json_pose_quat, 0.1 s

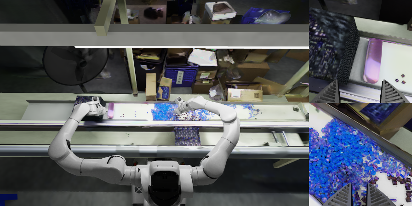R 631 -135 63, 37 27 -89, 59 -81 0, 24. L 552 471 186, 46 10 -88, 20 -98 -1, 71. Camera -174 41 1381, 56 0 -83, 0 -100 0
{"right": {"position": [0.631, -0.135, 0.063], "rotation": [0.073, -0.925, -0.301, -0.221], "gripper": 0.024}, "left": {"position": [0.552, 0.471, 0.186], "rotation": [0.027, -0.965, -0.097, -0.242], "gripper": 0.071}}

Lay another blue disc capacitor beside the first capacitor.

{"right": {"position": [0.626, -0.208, 0.065], "rotation": [0.065, -0.936, -0.273, -0.214], "gripper": 0.025}, "left": {"gripper": 0.072}}
